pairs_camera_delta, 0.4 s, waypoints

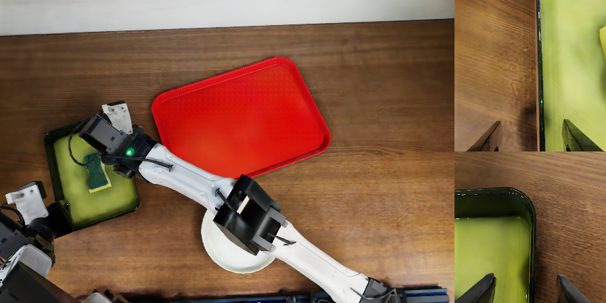R -265 -36 933, -32 -26 91, 93 -26 26, 42. L -393 130 870, -11 -35 93, 93 -38 -3, 43. Camera 889, 0 -37 -93

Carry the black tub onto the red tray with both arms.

R: position x=+1 y=+1 z=+8 rotation rx=-0.1 ry=+0.0 rz=+0.0 grip=+1 | L: position x=+3 y=+0 z=+2 rotation rx=-0.3 ry=+0.6 rz=+0.3 grip=-1
